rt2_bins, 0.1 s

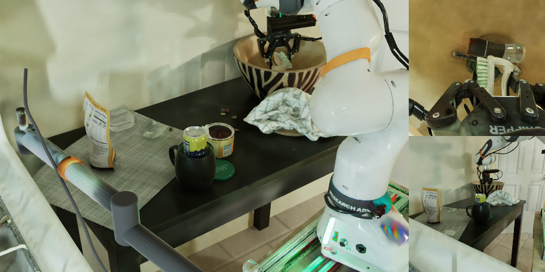R 582 -447 95, -11 -1 -99, 50 87 -7, 60. Camera -423 842 855, 61 -58 -54, -69 -73 0

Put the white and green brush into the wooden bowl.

0 128 128 122 128 128 128 197
